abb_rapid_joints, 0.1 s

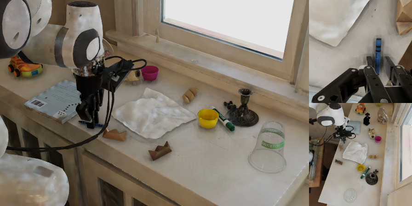R joints 10 -17 -2 -149 0 133 -87, 410 60 13, 0 0 -100, -99 -11 0, 24. Camera -409 -484 696, 77 33 -54, 40 -92 0
MoveAbsJ [9.7,-16.9,-1.6,-149.4,0.0,132.9,-87.3], vmax, fine, tool0;
g_MoveTo 24.1;

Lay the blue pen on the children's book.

MoveAbsJ [9.8,-17.0,-1.4,-149.8,0.0,133.1,-87.1], vmax, fine, tool0;
g_MoveTo 0.0;
